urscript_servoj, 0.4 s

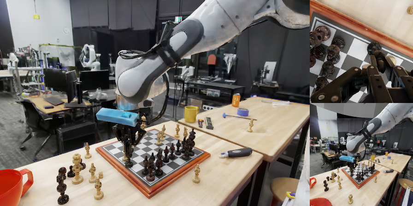R joints 1 4 16 -127 -3 132 84, 516 155 92, 0 -1 -100, 91 42 -1, 15. Camera 38 477 419, 71 -66 -25, -67 -74 4
servoj([0.0148, 0.0721, 0.2828, -2.2141, -0.0528, 2.3077, 1.4746])
rq_move(209)

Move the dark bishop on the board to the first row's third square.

servoj([0.0120, 0.0351, 0.2801, -2.2094, -0.0329, 2.2654, 1.4672])
rq_move(255)
